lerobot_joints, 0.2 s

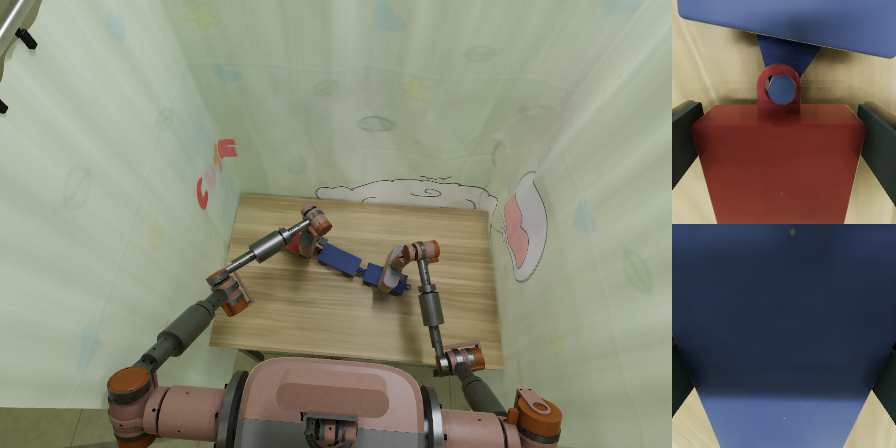R joints 128 -96 -102 -69 11 102 122, 471 -145 36, 4 15 -99, -96 27 0, 72. L joints -136 -101 149 -48 -33 85 54, 568 121 44, -1 1 -100, -98 21 1, 72. Camera 24 -4 1399, 43 3 -90, 8 -100 1
{"right_j1.pos": 127.6, "right_j2.pos": -96.3, "right_j3.pos": -102.3, "right_j4.pos": -68.7, "right_j5.pos": 10.7, "right_j6.pos": 102.2, "right_j7.pos": 122.2, "right_grip.pos": 93, "left_j1.pos": -135.9, "left_j2.pos": -100.9, "left_j3.pos": 148.5, "left_j4.pos": -48.0, "left_j5.pos": -33.0, "left_j6.pos": 85.0, "left_j7.pos": 53.9, "left_grip.pos": 93}

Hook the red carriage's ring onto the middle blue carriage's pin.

{"right_j1.pos": 127.6, "right_j2.pos": -96.3, "right_j3.pos": -102.3, "right_j4.pos": -68.7, "right_j5.pos": 10.7, "right_j6.pos": 102.2, "right_j7.pos": 122.2, "right_grip.pos": 73, "left_j1.pos": -135.9, "left_j2.pos": -100.9, "left_j3.pos": 148.5, "left_j4.pos": -48.0, "left_j5.pos": -33.0, "left_j6.pos": 85.0, "left_j7.pos": 53.9, "left_grip.pos": 72}
